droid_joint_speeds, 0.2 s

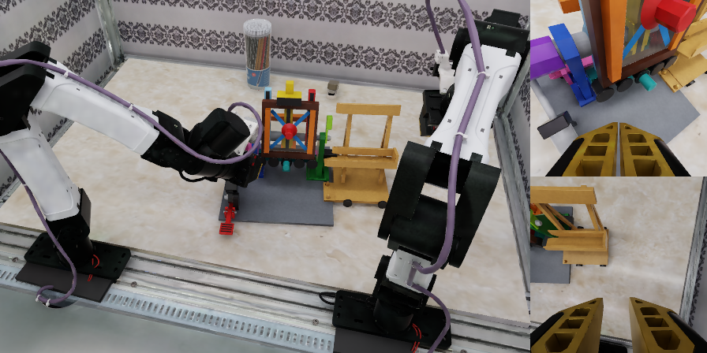R joints -16 66 76 -75 -12 -24, 242 -335 251, 45 9 -89, 19 -98 0, 22. L joints -61 84 41 -2 -25 -33, 230 3 103, 66 -38 -64, -39 -91 14, 0. Camera -433 -181 755, 69 17 -70, 23 -97 -1

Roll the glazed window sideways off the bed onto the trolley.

[0.02, 0.00, 0.00, 0.01, 0.01, 0.00, 0.77, 0.06, 0.05, -0.27, 0.69, -0.21, 0.36, 1.00]
